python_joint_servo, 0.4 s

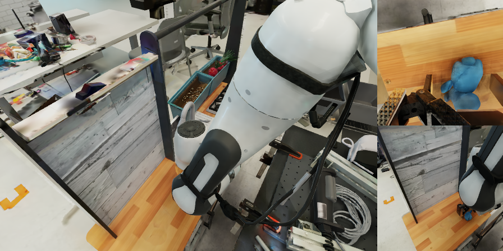R joints 26 58 -7 -111 29 168 -2, 533 148 124, 0 1 -100, 7 100 1, 76. Camera 346 403 800, 42 -56 -71, -80 -60 0
arm.servo_j([0.450, 1.005, -0.122, -1.934, 0.498, 2.927, -0.033])
arm.gripper.move(0.076)

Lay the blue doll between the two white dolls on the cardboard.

arm.servo_j([0.461, 0.999, -0.133, -1.938, 0.495, 2.916, -0.024])
arm.gripper.move(0.035)
